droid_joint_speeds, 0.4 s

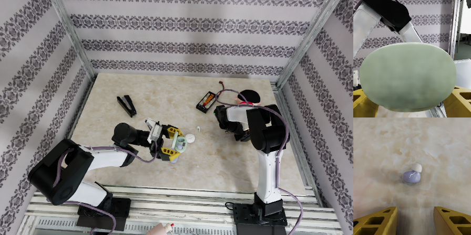R joints 17 126 77 -52 51 101, 369 -328 20, 12 -79 -61, -98 -17 4, 34. L joints -28 84 24 81 69 -20, 168 20 257, -20 -97 12, -98 20 -1, 58. Camera -122 17 837, 57 2 -82, 5 -100 1

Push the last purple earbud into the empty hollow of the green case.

[0.00, -0.01, -0.01, 0.01, 0.00, 0.00, 0.63, 0.00, 0.00, 0.00, 0.00, 0.00, 0.00, 0.45]
